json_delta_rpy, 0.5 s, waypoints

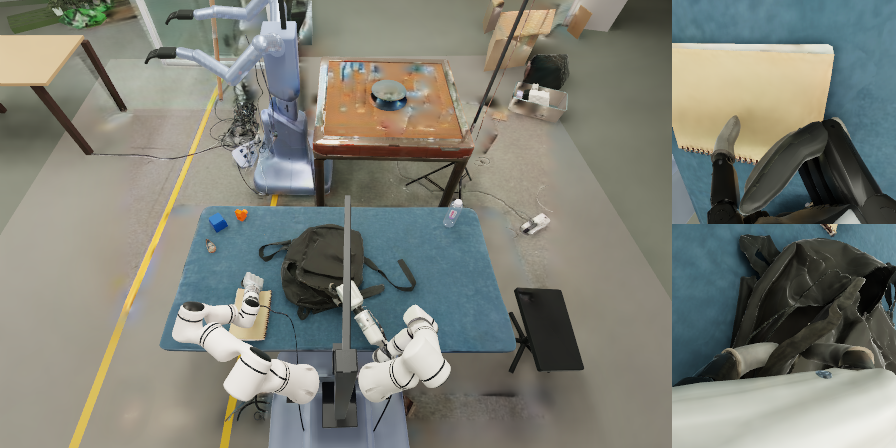R 358 14 84, 28 61 -74, 75 34 56, 20, tips 7 104 111, -4 127 138, -16 83 83, -30 82 72, -46 85 63. L 383 359 28, -24 1 -97, 97 -4 -24, 90, tips 25 70 142, 32 149 144, 36 81 84, 45 81 67, 59 83 57. Camera -191 20 1399, 57 -2 -82, -2 -100 0

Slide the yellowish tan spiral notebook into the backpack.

{"right": {"position": {"x": -2.9, "y": 2.6, "z": 0.0}, "rotation": {"roll": 0.0, "pitch": 0.0, "yaw": 0.5}, "grip": 0.00, "index": {"index_x": 0.0, "index_y": -0.2, "index_z": 0.0}}, "left": {"position": {"x": 0.1, "y": -0.3, "z": 0.0}, "rotation": {"roll": -0.1, "pitch": 0.0, "yaw": 0.0}, "grip": 1.00, "thumb": {"thumb_x": -0.1, "thumb_y": 0.8, "thumb_z": -0.4}, "index": {"index_x": 0.2, "index_y": -0.8, "index_z": 0.1}}}
